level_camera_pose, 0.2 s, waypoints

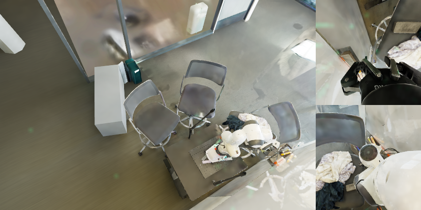R 1159 1815 486, 33 94 -6, -16 12 98, 68. Camera 1980, 0 87 49, 100 0 0
R790954372533594494484512598068

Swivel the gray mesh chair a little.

R804962371532594493483513598015
